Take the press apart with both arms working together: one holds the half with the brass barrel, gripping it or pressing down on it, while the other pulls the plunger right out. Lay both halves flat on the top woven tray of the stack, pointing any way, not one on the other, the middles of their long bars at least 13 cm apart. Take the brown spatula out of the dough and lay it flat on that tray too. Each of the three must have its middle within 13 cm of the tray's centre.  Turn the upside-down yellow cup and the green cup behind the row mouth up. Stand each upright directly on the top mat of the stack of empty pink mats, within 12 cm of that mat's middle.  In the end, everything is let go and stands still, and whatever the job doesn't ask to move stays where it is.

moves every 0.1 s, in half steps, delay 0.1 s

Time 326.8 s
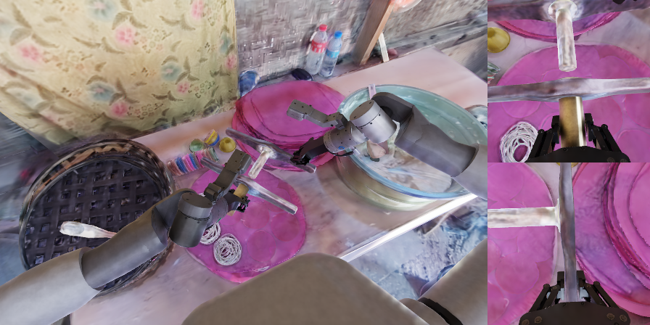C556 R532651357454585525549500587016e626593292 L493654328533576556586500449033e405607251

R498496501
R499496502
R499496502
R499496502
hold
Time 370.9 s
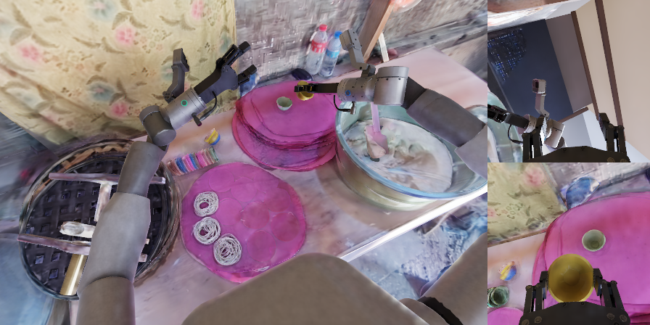C556 R541625403452559565588535533057e622589297 L501580377581463546476408468071e436620271

R510552536483518474500
R514560536481518473500
R512562535481518473500
R513568533482518476500
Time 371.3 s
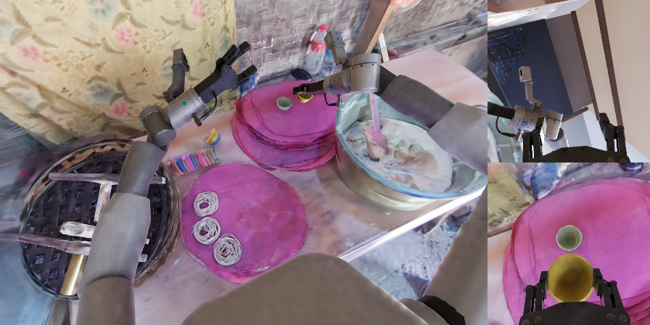C556 R543635411473574562596520517057e612587307 L501580377581463546476408468071e436620271

R510572528486514477500
R511558520489510482500e456520529
R507558511493506489500e473528519
R500554508497504497500
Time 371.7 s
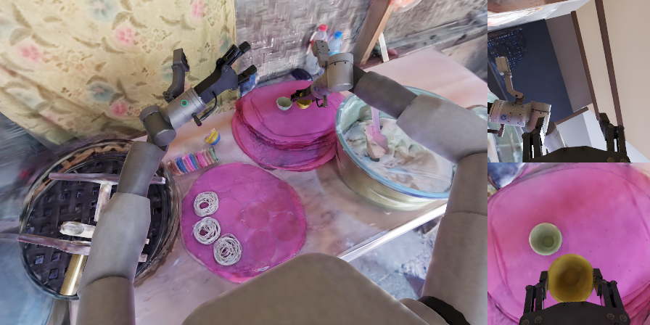C556 R546646416490582556599507507057e602587314 L501580377581463546476408468071e436620271

R499550504
R499540502
R502538501
R502534499
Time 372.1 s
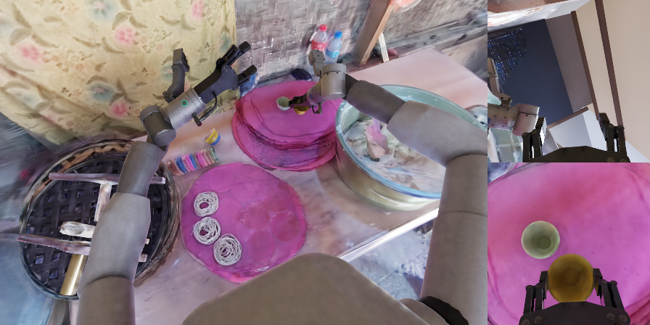C556 R546655417491583556600507506057e599591316 L501580377581463546476408468071e436620271

R502530499
R502520499e498520501
R502518499e498522501
R498514499
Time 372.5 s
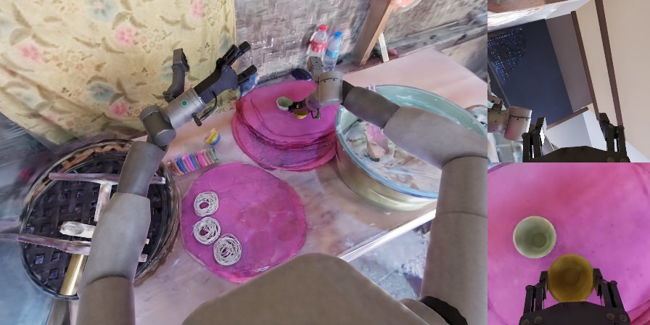C556 R546660417492583555600505506057e599594316 L501580377581463546476408468071e436620271

R500516500
R498514501
R498510501
R498504501500502500516
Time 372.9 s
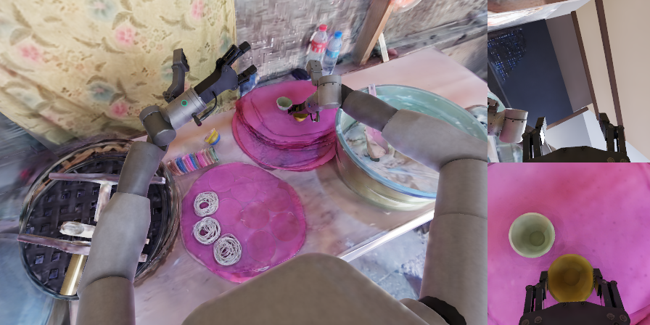C556 R546663417492583555600506506057e599596316 L501580377581463546476408468071e436620271

R499502502500502500516
R498500501500500500512
hold
hold
